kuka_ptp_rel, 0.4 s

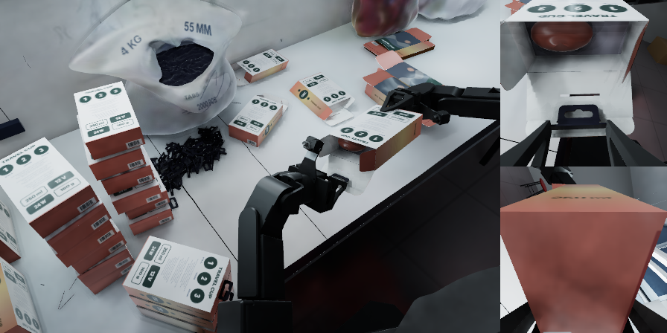R joints -38 57 59 -81 15 -2 -72, 401 -226 282, -1 100 6, 32 -5 95, 54. L joints 23 -23 -32 101 71 -36 -62, 345 -1 265, -2 -92 -40, -95 -11 30, 51. Camera 77 399 832, 54 -37 -75, -58 -82 -1

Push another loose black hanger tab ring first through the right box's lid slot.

R: GRIP(50.0)
L: PTP_REL {A1 0.64, A2 0.63, A3 -0.84, A4 0.19, A5 -0.20, A6 1.25, A7 -1.37}
L: GRIP(40.3)
